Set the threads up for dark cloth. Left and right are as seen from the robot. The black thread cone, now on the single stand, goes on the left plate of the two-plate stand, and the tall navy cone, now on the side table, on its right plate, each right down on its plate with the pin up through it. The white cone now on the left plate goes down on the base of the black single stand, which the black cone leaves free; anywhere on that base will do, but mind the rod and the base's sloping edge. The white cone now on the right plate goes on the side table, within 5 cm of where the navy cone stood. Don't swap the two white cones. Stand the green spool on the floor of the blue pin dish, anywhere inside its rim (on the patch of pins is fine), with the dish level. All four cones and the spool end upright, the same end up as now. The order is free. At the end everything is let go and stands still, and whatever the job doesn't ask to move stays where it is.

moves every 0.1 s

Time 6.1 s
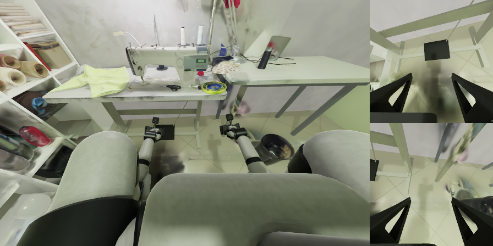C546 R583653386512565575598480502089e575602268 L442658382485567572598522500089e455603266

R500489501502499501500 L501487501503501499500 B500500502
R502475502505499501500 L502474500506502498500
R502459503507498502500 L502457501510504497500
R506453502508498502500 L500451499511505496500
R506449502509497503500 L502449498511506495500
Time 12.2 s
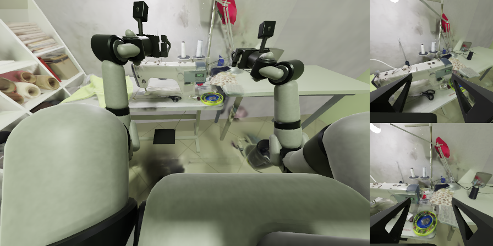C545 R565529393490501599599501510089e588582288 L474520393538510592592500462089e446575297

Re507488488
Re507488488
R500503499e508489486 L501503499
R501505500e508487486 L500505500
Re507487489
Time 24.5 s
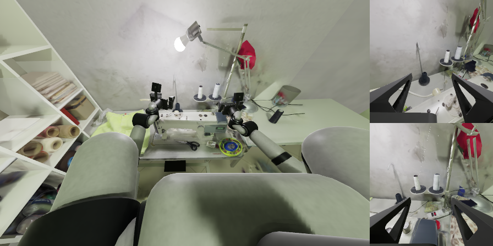C546 R564593390489500599599501511089e600589264 L474584390538509592593500462089e446601261

B517509500
B517510501
B517510501
B517510501
B518509500
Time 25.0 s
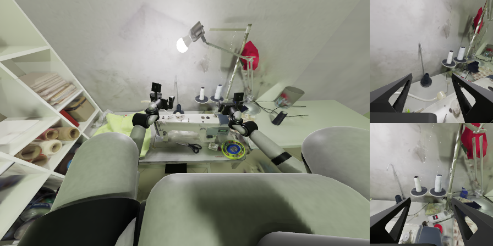C546 R566594391490500599599501510089e601590265 L475586391538509592593500462089e447602263

B518509500
B518509501
B517509501
B517509501
B517509500
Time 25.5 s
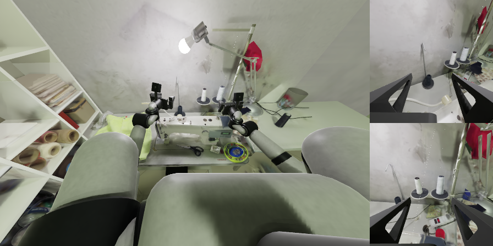C546 R568595387491500600600501509089e602590260 L477586388539509592592500461089e448602260

B517509500
B517509501
B517510501
B517510501
B518510500
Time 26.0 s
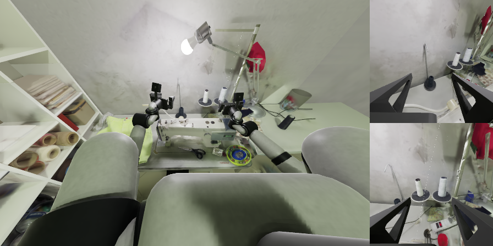C546 R563593397490500599599501510089e599588270 L473584397538509592592500462089e444600269

B518509500
B518509501
B517509501
B517509500
B517509500
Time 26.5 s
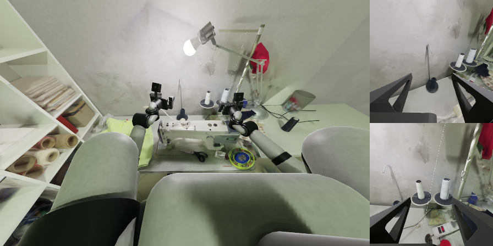C546 R563593391488500599599501512089e601589266 L473584390536509593593500463089e446601261

B517509501
B517509501
B517509501
B517510500
B518510500
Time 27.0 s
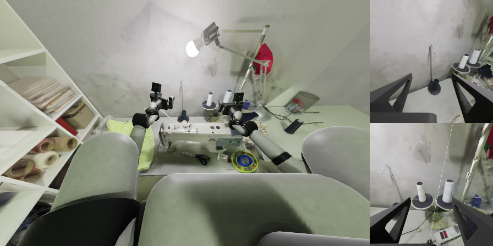C546 R563593392490500599599501510089e598589265 L472585392538509592592500462089e444601264

B518510501
B518509501
B518509501
B517509501
B517509500
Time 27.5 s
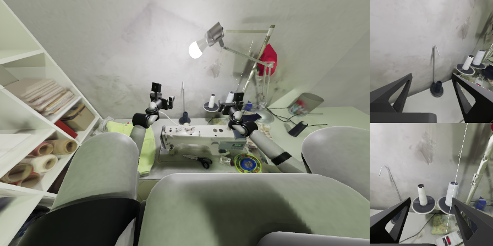C546 R562592392488500599599501512089e599587266 L471583390536509593593500464089e445599261

B517509500
B517509501
B517509501
B517509500
B517510500
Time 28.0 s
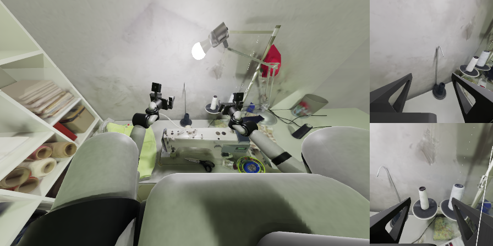C546 R565592392491500600600501509089e599588265 L474583393539509592592500461089e445600265

B518510501
B518510501
B518509501
B518509500
B517509500
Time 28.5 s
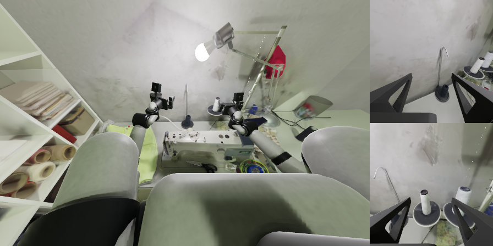C546 R562594391490500600599501510089e597590264 L471586391538509592592500462089e442602263

B517509501
B517509501
B517509501
B517509500
B517509500
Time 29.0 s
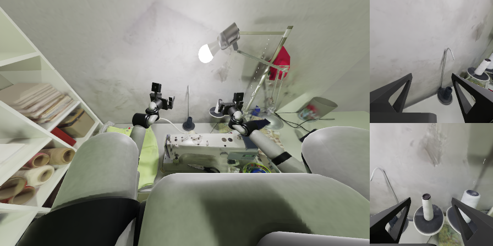C546 R564593393489500599599501511089e600588267 L473584393537509592593500462089e446600264

B517509501
B517510501
B517510500
B513507500
B509505500
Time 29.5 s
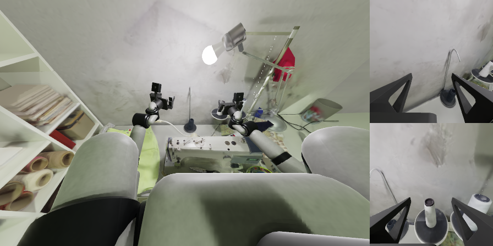C546 R562594396489500599599501511089e599589270 L472585395537509592593500463089e445601266

B505502500
hold
hold
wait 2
R500499498496499499500 L510508501496499502500
R500498497493498498500 L519517502492498503500
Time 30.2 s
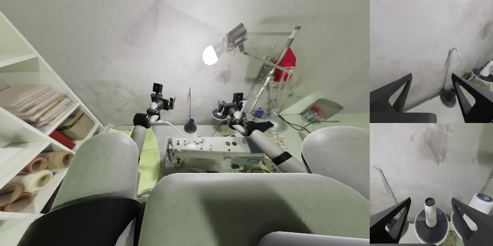C546 R562595395488504599599501512089e600589269 L474588395536513592593500463089e446601267

R501495496491497497500 L526524502489497504500
R503494496490497497500e501501496 L525523504489496504500
R502493496491497496500e498504496 L527522504489496504500
R499495495491497498500 L526522504489496504500
R495503494488496498500 L526522504489496504500
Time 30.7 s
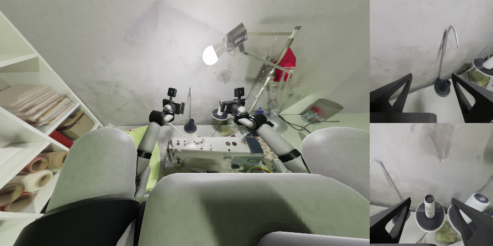C546 R564595389485522596599498516089e601588265 L489601393531534589595500467089e451601271

R500496496489497497500e498500503 L525523504489496504500
R503490499495498497500e492507501 L516512503493497503500
R498493498495498499487 L515514502493497503490e526503508
R496503496490497499487 L517521502491496504490e533503509
R499501496489497498493e494500509 L526528501489496503495
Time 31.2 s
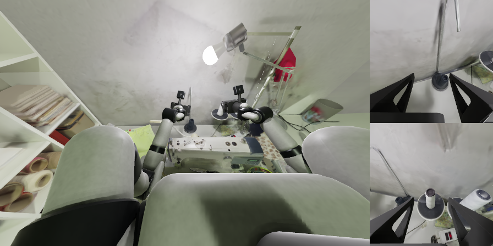C546 R565596387483539590598496521075e600588267 L498612394522549584596502473079e463602276

R501491500496499498500e489506507 L519519499493498502500
R498495500495499499500 L512518501493496503500
R496502499491498499500 L513521501492495505500e533499507
R498499500490498498500e490499516 L519531500489495506500e541498508
R498497501494499498500e486505511 L519519498493498501500
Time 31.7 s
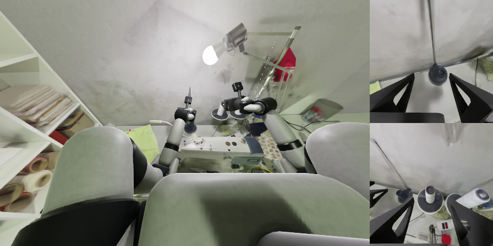C546 R565595387483551584597494524075e597588271 L505625394512562577598506479079e476601280

R498499502495500500500 L515518498493497501500
R498503501493500499500 L510519499493496503500
R499501502493499499500 L512523498492496503500e530494505
R497499501495499500500e487503510 L509515500494497503500e529494503
R498500500496500500500e485506508 L511511499495498500500
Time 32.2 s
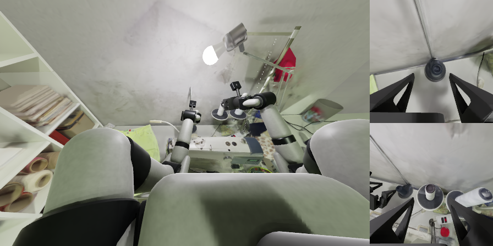C546 R565597387484560578597494525075e593589276 L510634394505570571598509484079e486599282

R498500501497500500500 L509512498495499500500
R498501500497499500500 L503510499496498501500
R500500501497500500500 L502508500497498501500e517495501
R498500500e492502505 L502503502498498501500e518495500
R498500500498500500500e491503504 L507504500497499499500
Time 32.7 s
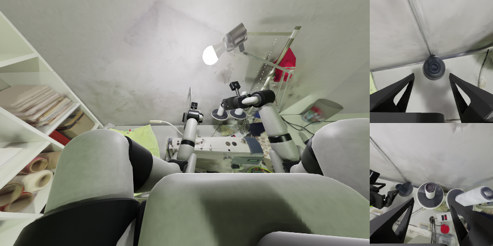C546 R565599387484564575597495525075e590590278 L512639394502574567598510486079e493597283

R497500500498499500500 L506507498497499499500
R500500500 L502506499
R500498501 L501502500
R501498500 Le507497500
R501498500 Le507497500
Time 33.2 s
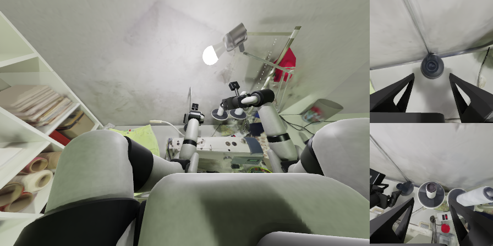C546 R564599387484565574597495525075e589590279 L513641393501576565598510486079e495596283

R500498500
hold
R500498500 L500498501
R500498500
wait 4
R499505507499500500500 L499506506
R498511513 L499513511
R495515518 L500520514
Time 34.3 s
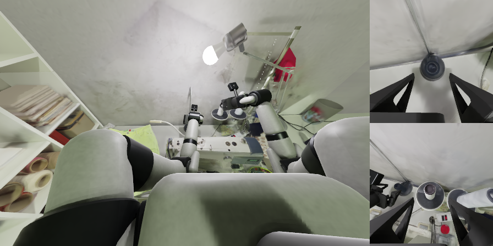C546 R565602390484566573597495525075e589589280 L512646396502576565599509487079e496594286

R493516520 L501518518499500500500
R493513519 L502512518
R495510516e488500509 L503507516
R495504510501500501460e490502505 L503500511501500501460
R495500504501500502460 L501497505501500501460
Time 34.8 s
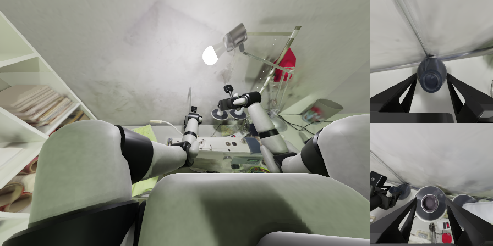C546 R563608397485566573597495525052e586588284 L513653402502577564599508486056e496586294

R498498501501500501460 L500495502501500501460
R498499500500500501460 L499497501500500501460
R498499500500500501470 L498498501500500501460
R498499500500500501471 L498499500500500501460
R498499500500500501471 L499498500500500501460
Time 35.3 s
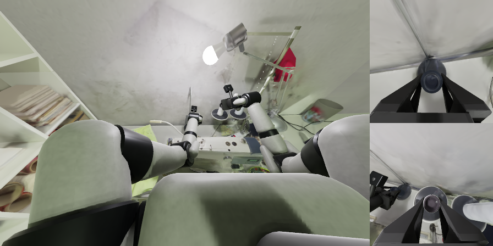C546 R562608397484566573597495526030e586588284 L513652402502576565599508487041e496586294

R499486499502500501490 L500487499
R501474497504501501490 L501475498501500500490
R503457495507501501490 L507462492503503498490
R502449494509500501490 L512460483503506496490
R502450493508500501490 L517464473502508494490
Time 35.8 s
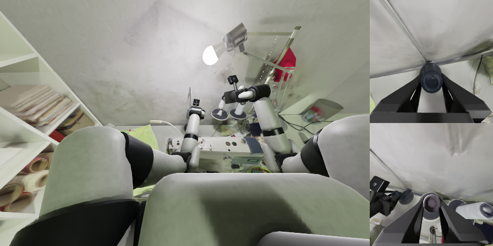C546 R562590396482557580597495525030e586588284 L516634399507573569598508482041e496593287

R503455493507500501490 L516467470502508494490
R507471493505501501490 L518470475502508495490
R508482493504501501490 L518473481502508496490
R511493493502501501490 L518476483502507496490
R517504489500500502490 L521474486503507496490
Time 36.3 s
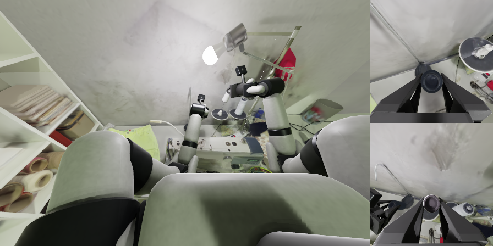C546 R566578393482550585597496523030e587589282 L525619389519568571596503471041e492599280

R525510486500501502490 L525476487502507496490
R527513485500501502490 L525477488502508496490
R527514485500500502490 L527475491503507497490
R531512485501500502490 L527477492503507497490
R535512484 L529475493504507497490
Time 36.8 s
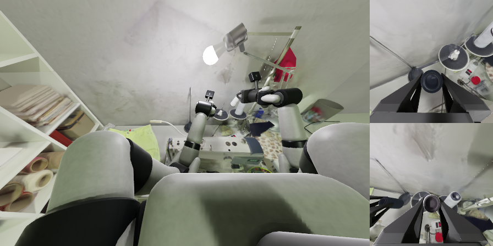C546 R581583386481547586598500521030e593592272 L536609385530563571592502460041e493599280

R519510489 L518481497503504498490
R517507492499500500490 L519482497502504498490
R519503494 L519483497502505498490
R526502494501501500490e515493486 L522482496502505497490
R519506494e513493487 L518485497502504497490
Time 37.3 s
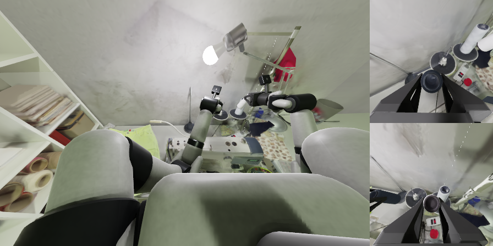C546 R590585383480546587598501522030e598591265 L544601384535559572589502455041e494597281

R516507495 L515488496501504498490
R514504497 L513491497501504499490
R510502498 L512491498501503498490
R510501498 L512493497500503498490
R509502498 L511493497500503498490
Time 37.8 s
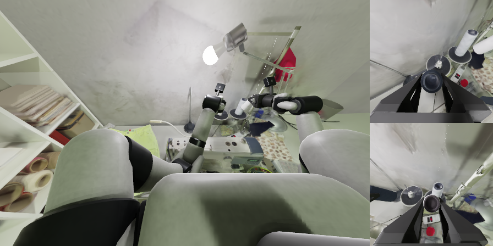C546 R596586382481546587598500521030e600590263 L548597383538557572588502452041e495596282

R508502498 L511493497500503498490
R509502497 L511493497500503498490
R508501498 L510494497500503499490
R505501499 L508496498
R501501499 L506498498
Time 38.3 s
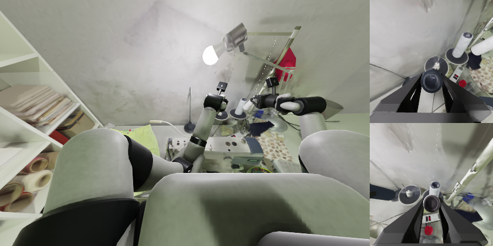C546 R598586381482546587598500521030e601590262 L550595383540557572587502451041e496595282

L505499498
L505499498
L505499498
L504498498
L502498499
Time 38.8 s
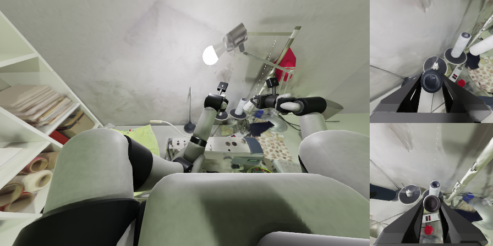C546 R599587381481547586598500521030e602590261 L551595382541557572586501450041e496595282

hold
hold
hold
L505486499502500499490
L509473498504501498490
L516459501506502497490
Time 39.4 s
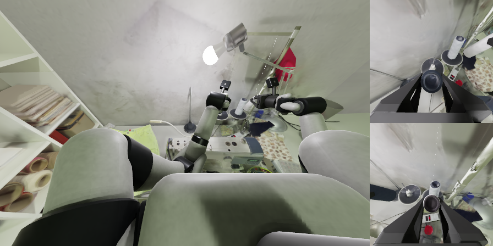C546 R599587381481547586598500521030e602590261 L554590381544554572585500448041e497594284

L517451505507501496490
L518463516505501497490
L517477525503501499490
L511496529499499501490
L509501525497499502490
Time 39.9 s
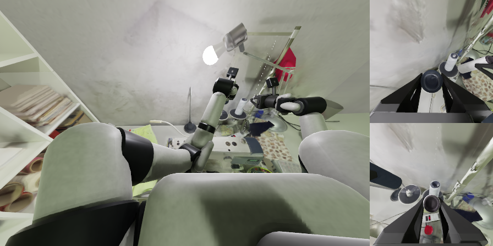C546 R599587381481547586598500521030e602590261 L562580390546552573585500447041e502584291

L508507517494500504490e503476519
L505512512492500506490e500476518
L502516509491499507490
L501519508490499507490
L502516507492499506490
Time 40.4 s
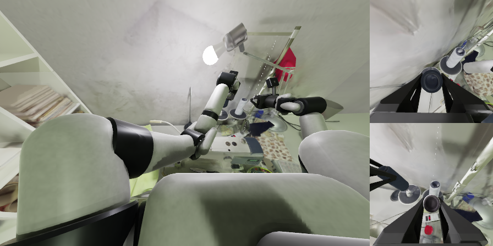C546 R599587381481547586598500521030e602590261 L565589395540566563584500446041e505574298

L502512506494500504490
L501509505496499503490
L499506504498499503490
L500504503e494493506
L498503505e492496505
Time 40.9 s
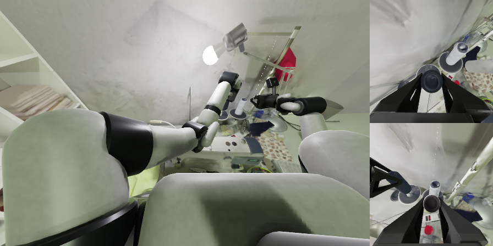C546 R599587381481547586598500521030e602590261 L567593396538572558584499446041e506568301

L494506505
L495510503
L496511503
L497510502499499501490
L496506502
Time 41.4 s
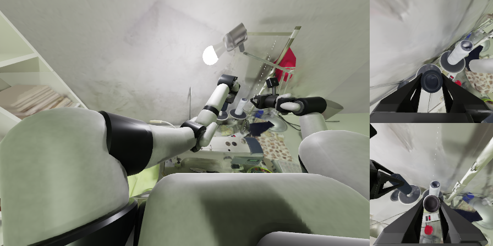C546 R599587381481547586598500521030e602590261 L566597396538573557584499446041e505568301

L496502503
L497499503
L497499504
L497499503
L498499502
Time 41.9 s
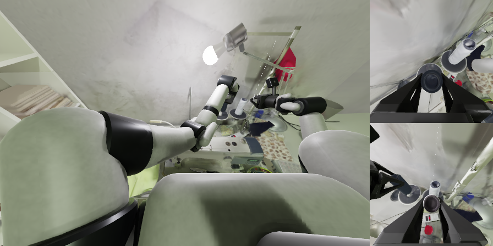C546 R599587381481547586598500521030e602590261 L566597396537573558584500446041e505568302

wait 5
L498502502
L498504503499499500490
L497507502
L499506501
L501504501
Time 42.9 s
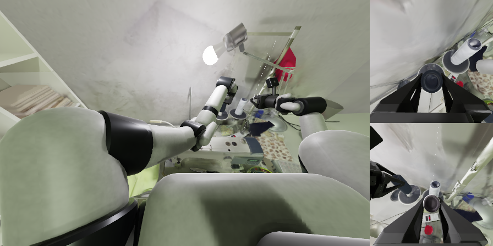C546 R599587381481547586598500521030e602590261 L565599398536573558585500447041e505568302

L500507500
L499509499e496497503
L499508500e495497503
L498510500
L500507499
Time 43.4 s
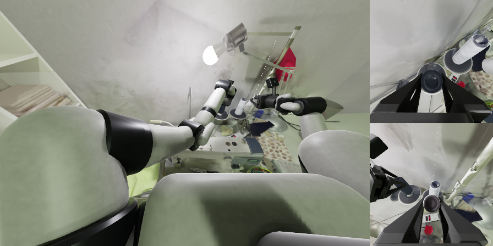C546 R599587381481547586598500521030e602590261 L565603398536573558585499448041e503568302

L501507499
L501508499
L500510498
L500510498
L500509498
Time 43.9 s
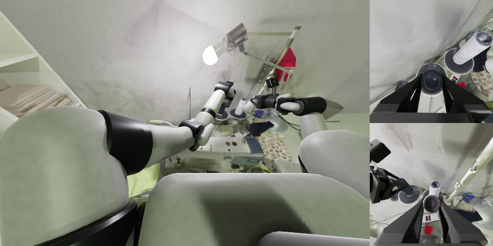C546 R599587381481547586598500521030e602590261 L565605398537573558585499448041e503568302

L500507498
L500504498
L501502498
L501502498e499496502
Le499496502
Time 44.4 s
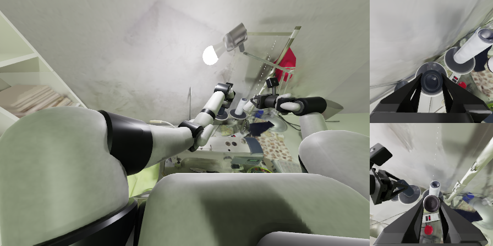C546 R599587381481547586598500521030e602590261 L565607398536573558585499448041e503569302

hold
hold
hold
L500499500499500500531
L500499500499500500531
L501499499499500500529
